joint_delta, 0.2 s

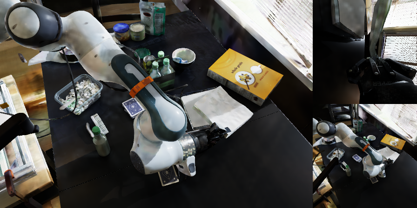R joints -10 72 -46 -83 148 115 -33, 690 -507 137, 95 -8 -29, 29 -2 96, 15. Camera 265 -736 844, 33 52 -79, 84 -54 -1

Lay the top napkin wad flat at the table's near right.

R492479512483512485480485
